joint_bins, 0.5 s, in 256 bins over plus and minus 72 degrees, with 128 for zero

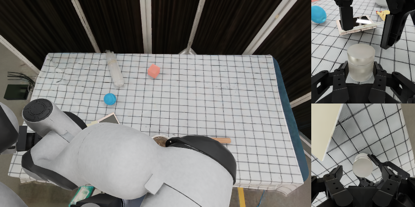R joints 44 38 20 -100 -2 149 136, 322 396 108, -5 29 -96, -85 49 19, 74. L joints 5 34 46 -134 -61 97 130, 319 430 48, 20 -78 -60, -97 -24 -2, 45. Camera 204 -8 830, 38 2 -92, 6 -100 1

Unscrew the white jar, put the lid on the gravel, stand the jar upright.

130 132 127 130 127 130 128 223 128 128 128 128 128 128 128 14
